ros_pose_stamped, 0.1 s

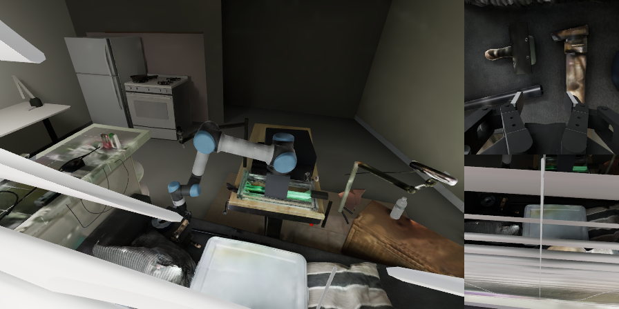R 215 -577 -188, 3 16 -99, -28 -95 -16, 54. Camera 1152 -27 990, -82 -20 -53, -23 97 0
pose: {position: {x: 0.2145, y: -0.5768, z: -0.1878}, orientation: {x: -0.986, y: 0.144, z: -0.003, w: 0.081}}
gripper: {position: 0.0535}

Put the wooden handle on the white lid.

pose: {position: {x: 0.1934, y: -0.6215, z: -0.2316}, orientation: {x: -0.993, y: 0.119, z: 0.026, w: 0.000}}
gripper: {position: 0.0537}
